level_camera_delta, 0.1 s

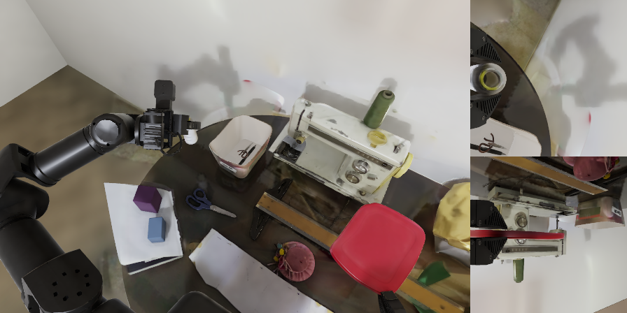R 344 702 57, -9 5 99, -1 -100 4, 11. L -164 677 560, 9 78 62, 99 -2 -12, 41. Camera 899, -1 84 54, 100 1 0

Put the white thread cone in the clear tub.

R471502520502497501489 L533491499504512493487
